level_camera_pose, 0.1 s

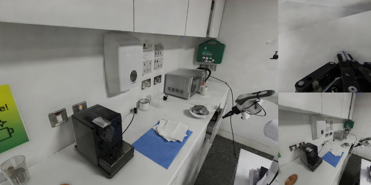R 829 699 1140, -48 80 37, -75 -16 -64, 1. Camera 600, 0 36 93, 100 0 0
R707675535452580537425484436001

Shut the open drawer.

R701675542453579539423484439000
